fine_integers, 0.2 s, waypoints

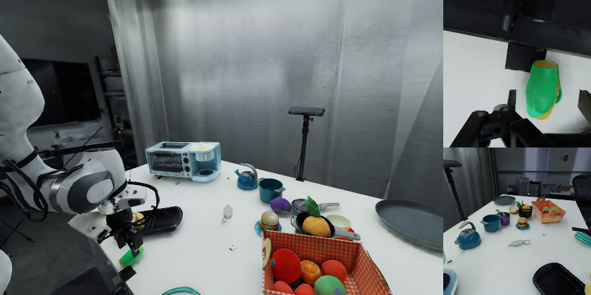R 274 155 50, 2 1 -100, -21 98 1, 70. Camera 144 -400 515, 71 65 -29, 66 -75 -7
27357,15472,5040,-3304,31075,121,7043

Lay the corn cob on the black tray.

27641,15501,2530,-3369,31237,16,7006
